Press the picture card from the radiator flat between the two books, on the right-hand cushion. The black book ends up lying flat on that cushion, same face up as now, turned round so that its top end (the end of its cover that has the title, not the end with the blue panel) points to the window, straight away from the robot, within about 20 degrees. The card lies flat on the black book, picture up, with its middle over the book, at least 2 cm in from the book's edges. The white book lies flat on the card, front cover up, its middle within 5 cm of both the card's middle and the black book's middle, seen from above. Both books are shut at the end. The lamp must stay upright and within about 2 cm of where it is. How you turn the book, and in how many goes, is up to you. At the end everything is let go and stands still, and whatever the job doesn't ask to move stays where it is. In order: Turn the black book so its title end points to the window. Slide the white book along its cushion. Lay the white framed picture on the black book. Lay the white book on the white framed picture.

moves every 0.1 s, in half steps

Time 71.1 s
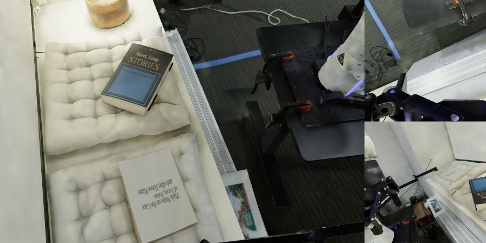C562 R562617429503599514484514402101e673527386

R456506470496488508477
R411510443493478516477
R373516417489466523480
R358522404487462525491
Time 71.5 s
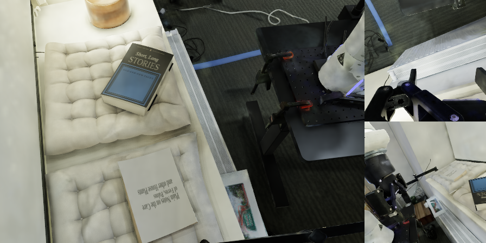C562 R553617423494599512490511401078e671526390

R352524402485460525500
R350522404485458525500
R348518409485458525500
R345516411485458525500
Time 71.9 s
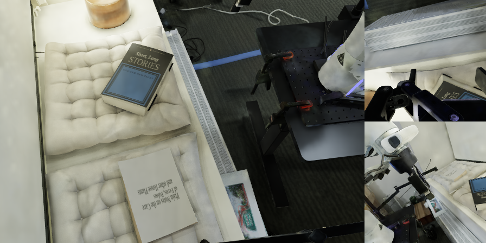C562 R529621405476597501512504401078e657520396

R343516413485460523500
R341518415487460523500
R339520415487460525500
R337520415489460525500
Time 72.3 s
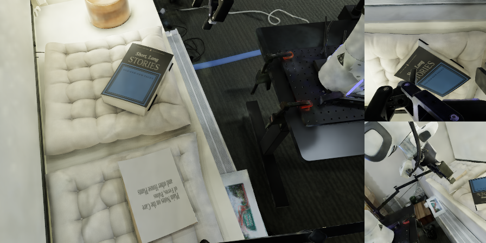C562 R511623392465593489529500404078e641516400

R381516447495472516500
R423510476501484510500
R456502499502492506500
R476496505500494504500
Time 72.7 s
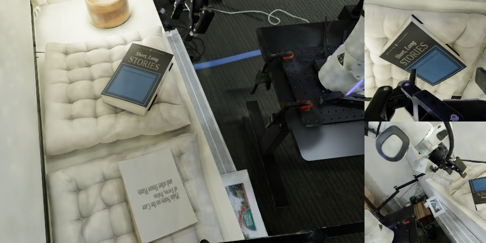C562 R498626385461591483540500408078e626516398

R484492505
R488492503
R490494501
R494498498
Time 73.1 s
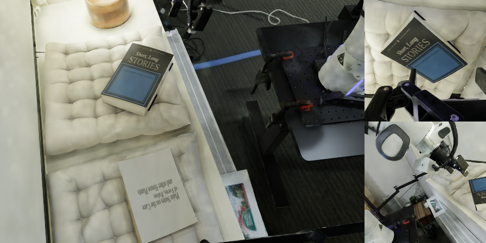C562 R496625386460590482541500409078e626516399

hold
hold
hold
hold
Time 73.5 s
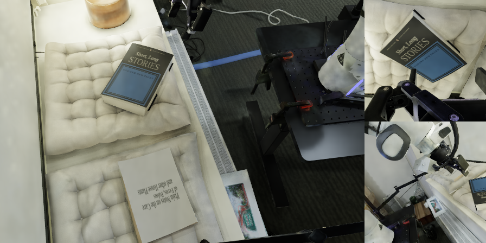C562 R496625385460590482542500409078e626516399

hold
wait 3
R491540525508480492500
R483580551515460483500
R474616574521444475500
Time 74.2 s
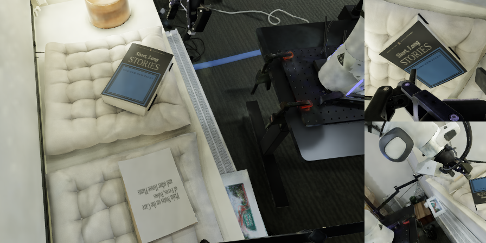C562 R496630389465592480552501414078e620516397

R465634584524436471500
R457640585526432470500
R453642581528430468500
R463604556521450477500
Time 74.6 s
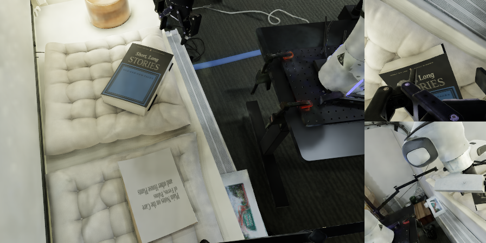C562 R491649402483597484577503436078e600521388

R474566534511472483500
R487530511503486490500
R498506496498494494500
R504496494494498494500
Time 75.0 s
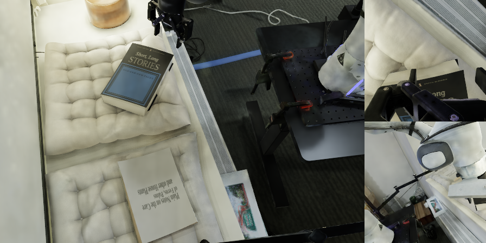C562 R488656405489599488583503444078e590526384

R508494494494500496500
R508496496494500496500
R508496496
R508496496
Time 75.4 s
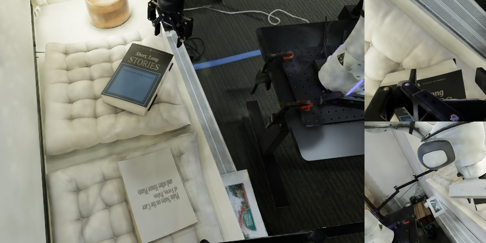C562 R488655405490599486583500444078e590526384

R504496496
R504498496
R504500498
R504502498
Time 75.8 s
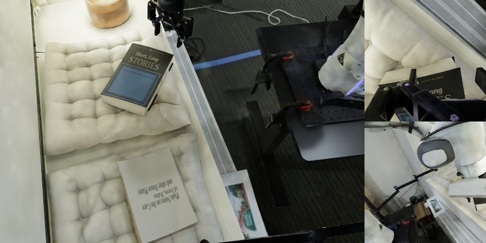C562 R489655405490598485583500444078e590526385

R504502500
R504502500
R504502500
R504502500
R504502500
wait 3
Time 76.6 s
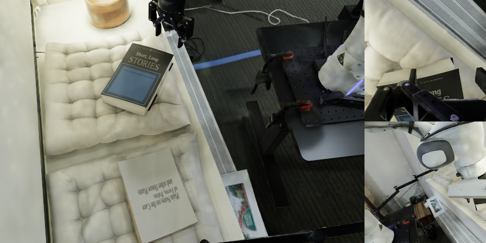C562 R489655405491598485583499444078e590526385

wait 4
R498524502
R498548502
R496568502
R494582508
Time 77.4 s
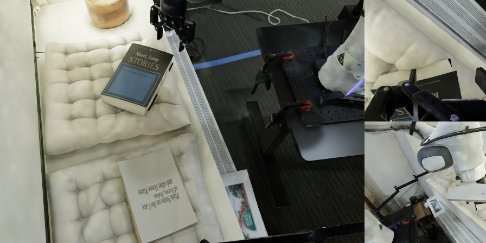C562 R490658403490598483582498443078e590526385

R491588513506498500500
R489588513506498500500
R472564506506498502500
R456542499
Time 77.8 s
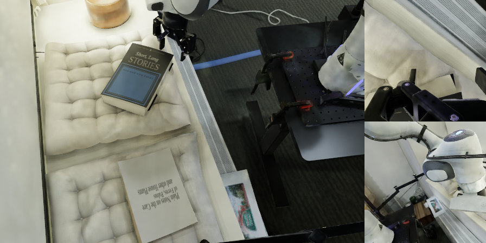C562 R491669403491598484582498443078e583530383

R434522494504492502500
R417512491504486502500
R405512491502474500500
R403516494502464498500
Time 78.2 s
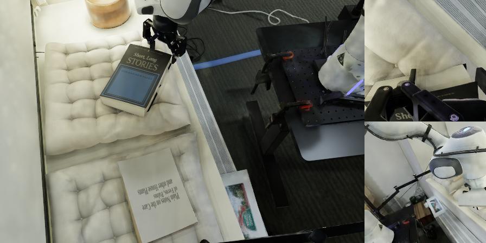C562 R482669401490598484586501449078e579534382

R399520490502458496500
R397520484502454496500
R396522474504454496500
R396522468504452498500
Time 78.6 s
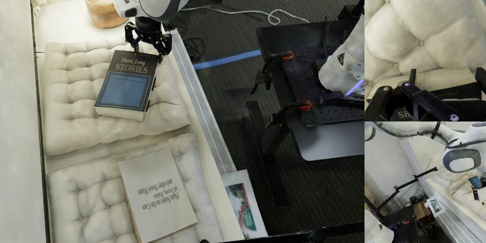C562 R471669399493598483595501468078e572540383

R398522462504452498500
R401524458502452496500
R405526453502452496500
R407526451502452496500
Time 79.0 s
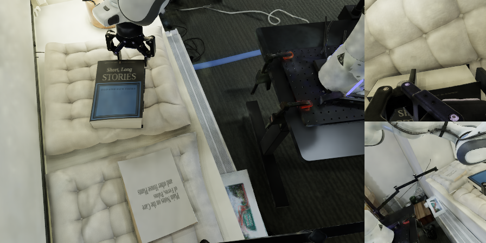C562 R459668393497598482599501489078e566547383

R411528447502452496500
R415528443502452496500
R420530438502452496500
R424530434502454496500
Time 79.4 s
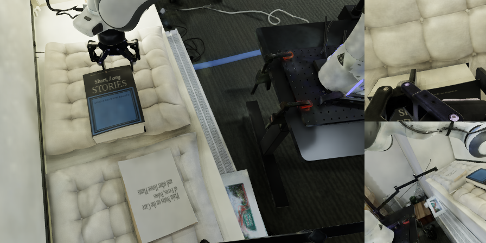C562 R449668385500598482599502512078e560555383

R443532451502466496500
R462532470502478496500
R484516505502488496500
R498498530502492496500
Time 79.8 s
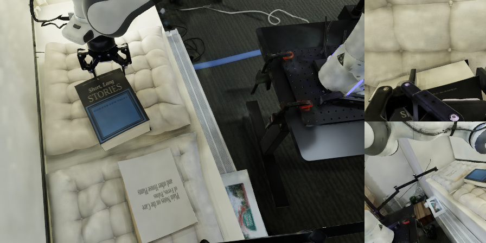C562 R444668380502598482598502522078e557561383

R499450524502498496500
R501406512502504496500
R494404462500526498500
R487420421498552498500
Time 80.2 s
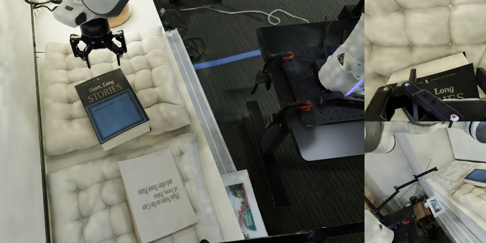C562 R441655381499598480599505516078e559557384

R486462389498570498500
R485500375496578498500
R483522375496582500500
R481530385496586502500
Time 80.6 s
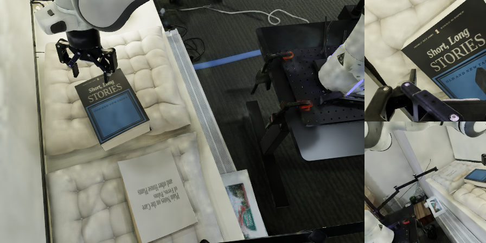C562 R438649363491597478599505484078e561554378

R478528395498588502500
R474526397498588504500
R470526396498588504500
R468528394498588506500
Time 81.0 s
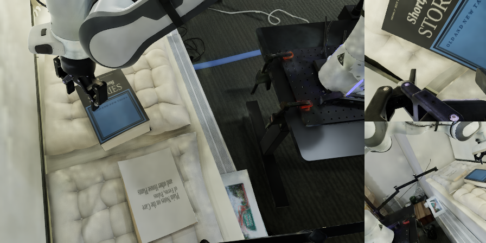C562 R435648343480596481580505440078e564556367

R462528390498586506500
R455526386498586508500
R457526420502562506500
R464528458506536506500
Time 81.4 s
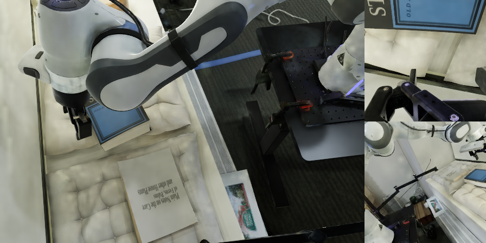C562 R432648326472595486552503415078e565560357

R471530492508518504500
R477528511508510502500
R481526513508506502500
R484524507508504502500
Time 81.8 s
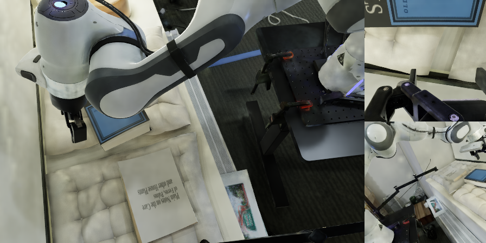C562 R430649327471595488548504412078e564563356

R488522501508504502500
R494518496
R496508496
R500500496
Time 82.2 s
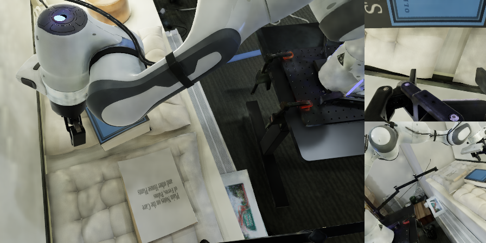C562 R429653327470595491547507412078e563566355

R502494500
R504494502
R506496502
R508500502
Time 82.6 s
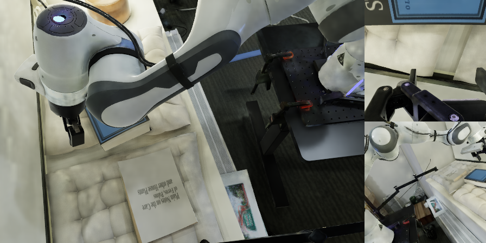C562 R428652327469595492547508412078e563567355

R508500502
R508500502
R508500502
R506500502
R506498502
R506498500
R506498500
R510524505500496496500
R517550509502494496500
R517570509502494496500
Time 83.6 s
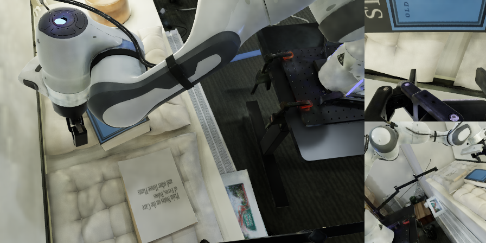C562 R429654328471595492546507412078e563567355

R510580503500492498500
R498580498500492502500
R488582497498492506500
R496560504500492502500
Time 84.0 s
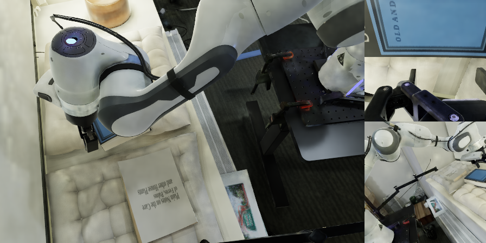C562 R433664328475596494547506412078e562569354

R507540514500492498500
R523518517504484496500
R535506516506476492500
R559502515507464488500
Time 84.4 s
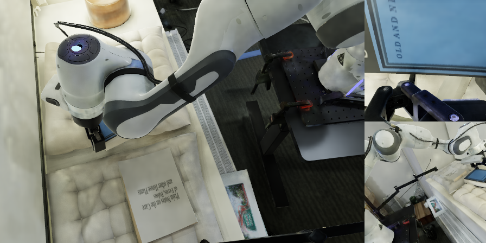C562 R436670331477597495550508414078e562570354

R579500515509454481500
R594502525511446477500
R602502532513442475500
R603502542510442473500
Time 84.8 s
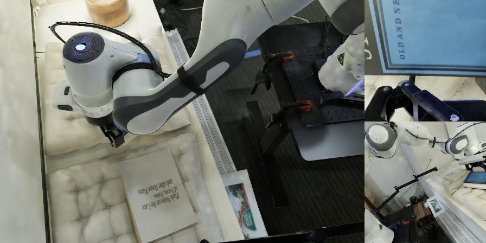C562 R446670332487599498569508428078e564563355

R603502550508442473500
R598502558505440480500
R594500565501440484500
R588500571499440490500
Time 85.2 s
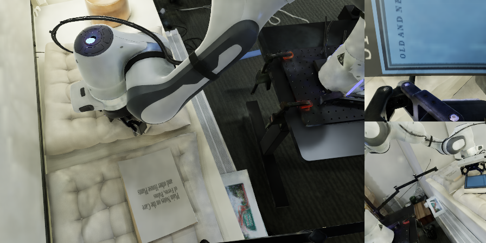C562 R460670340499600501589502454078e568554359

R584498575498440494500
R575498578496438498500
R571498582496438500500
R561496587496438502500
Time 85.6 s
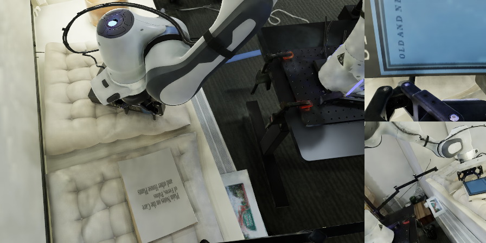C562 R471671350502600502598498482078e572545365

R553496589496438504500
R543494586496442504500
R533494582496446504500
R517494559496464506500
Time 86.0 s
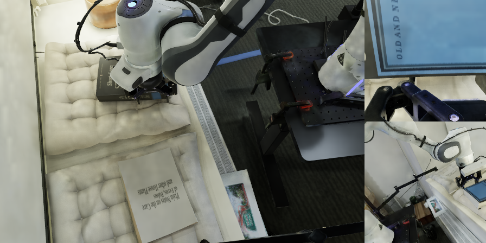C562 R478671360503600502600497506078e575539371

R504494536496478506500
R493494518496488508500
R486494509496492508500
R484494507496494508500
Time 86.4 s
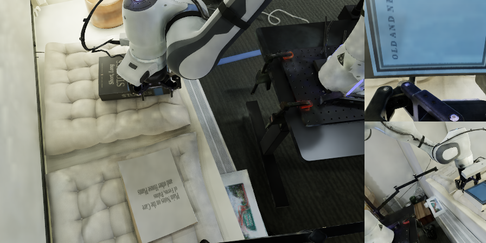C562 R481671364503600501599497514078e577537374

R482494507496494508500
R482494507496496506500
R486494507
R490496505
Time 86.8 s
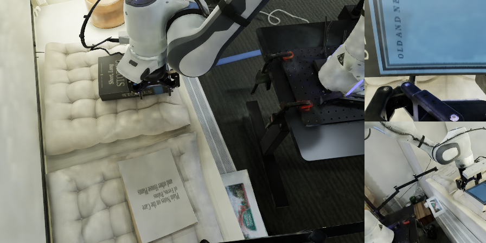C562 R479670365501600500599499516078e577537375

R494498500
R496500498
hold
hold
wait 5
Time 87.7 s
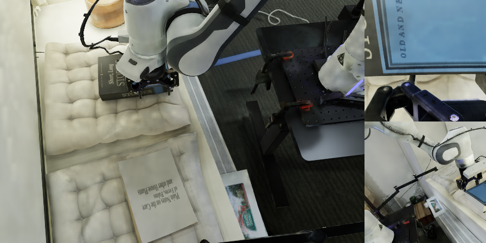C562 R479670365500600500599500516078e577537375

R501488480
R504476464
R504432464
R506392468
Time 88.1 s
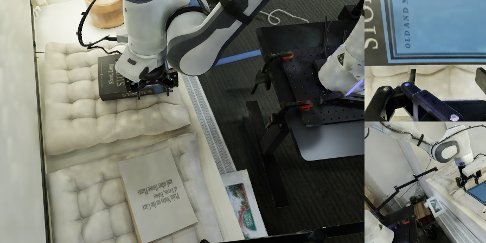C562 R478668363499600499599501517078e578536375

R503376452500516498500
R498372436500530498500
R490416402498548498500
R483464377498562498500
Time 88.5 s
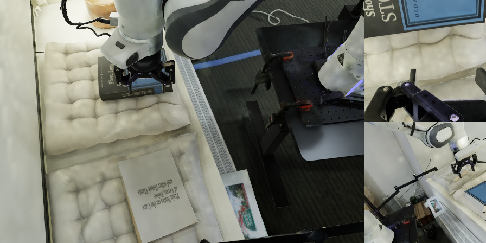C562 R476649354497600495600503506078e585530376

R478504363496570498500
R472526357496574496500
R464532356494578496500
R456532356494578498500
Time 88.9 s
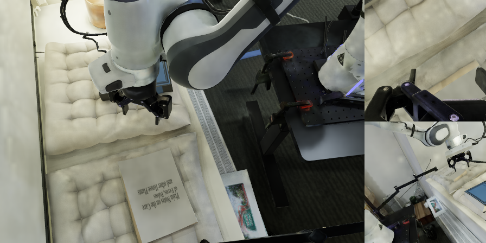C562 R474648330494599492594503466078e583534367

R452530357494580500500
R450528357494580500500
R450528355494580500500
R450528355494578500500
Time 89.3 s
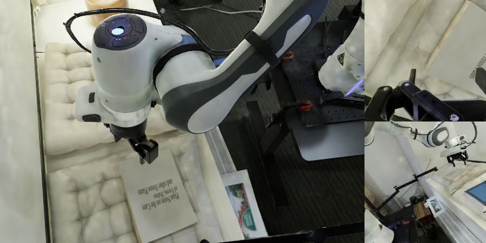C562 R468650309489599489574500433078e579542358

R449530353494578500500
R449530349496578500500
R460526392500556500500
R472524435502534500500
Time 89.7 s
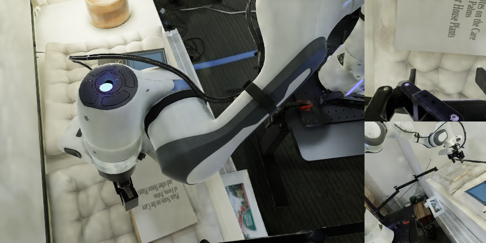C562 R464651291484598488549497413078e575552349

R480520473504518498500
R488514497506512498500
R494510502506508496500
R500510498506506496500
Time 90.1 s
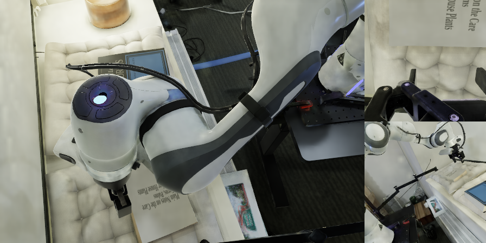C562 R461653288484598489544497410078e574556347

R502510494504504498500
R502510494
R502508496
R502504500
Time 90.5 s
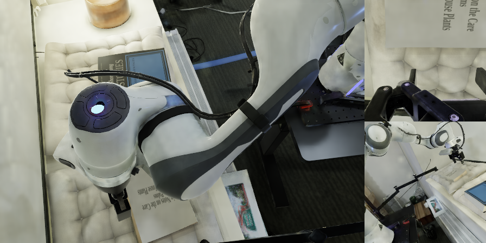C562 R461654287484598491542498409078e574558346

hold
R500496504
R500496504
hold
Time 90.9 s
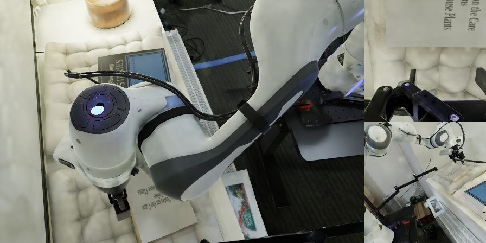C562 R461654287484598491542498409078e573558345

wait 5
R492516492498502502500
R481534481496504504500
R477554477494506506500
R472568474492506508500
R473576476492504508500
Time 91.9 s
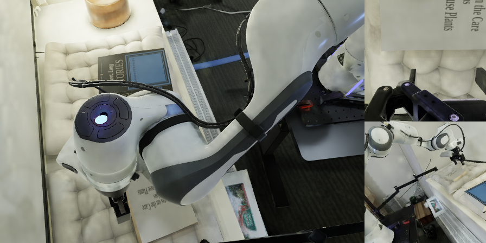C562 R460660286483598491540499409078e572561344

R477576479492504506500
R479572481494502504500
R481568483494502504500
R493546488496502502500
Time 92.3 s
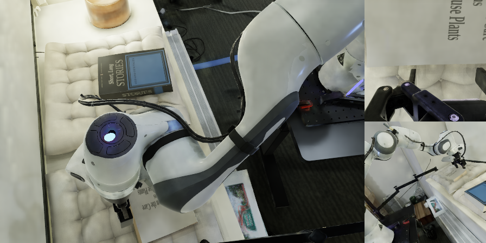C562 R460670286483598491540499408078e571566343

R506530496496502498500
R520514503498504494500
R535506508499506490500
R551506519503508486500
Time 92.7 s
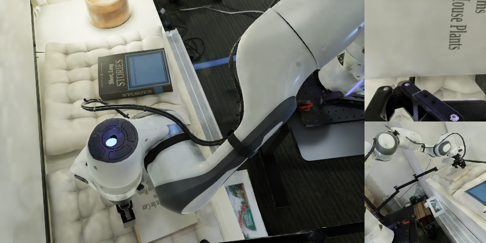C562 R462673286484599493539499408078e571567343

R566504524505510484500
R578502530507510482500
R586504533507510480500
R588502535509512479500
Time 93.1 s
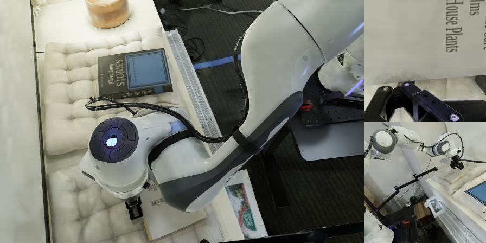C562 R468673289491599495535499406078e572564343

R586502535509512481500
R580500531507510486500
R574500530507510490500
R558498525506506492500
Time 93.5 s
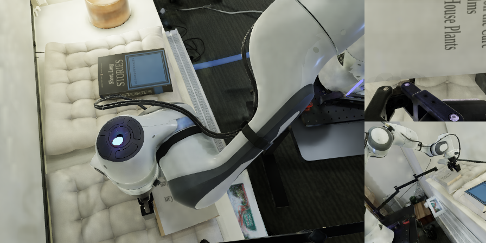C562 R477673292498600498530499404078e574560343

R545498519504504494500
R531498516
R525498515
R521500513
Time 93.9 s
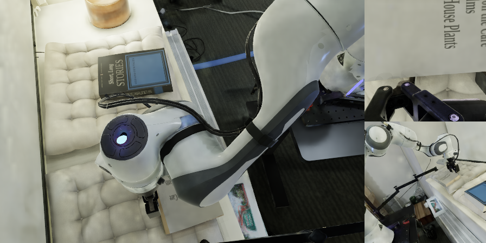C562 R479673293500600499529499404078e575558344

R519500511
R517498509
R510498505
R506498502
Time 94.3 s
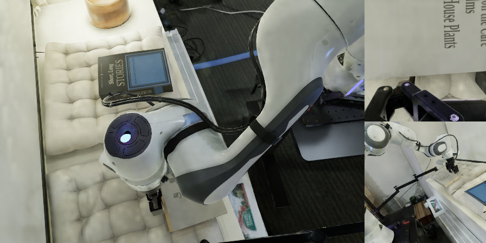C562 R482673295501600500528500404078e576556344

hold
hold
R494502496
R494502496
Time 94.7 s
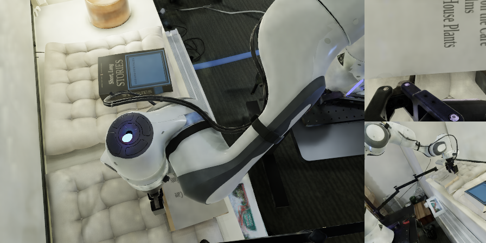C562 R482673295501600500528500404078e576555344

R494502496
R494502496
R494502496
R494502496
R494502496
R494502498
R496502498
R496502500
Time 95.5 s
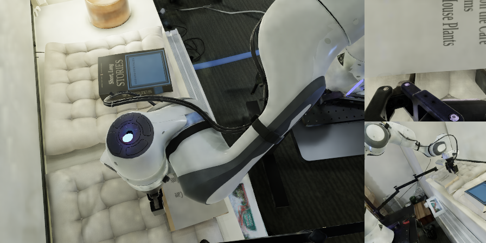C562 R482673295501600500528500404078e576555344

R496502500
R498502500
R480488495500500504500
R463474488498500506500
R465426490
R473382492
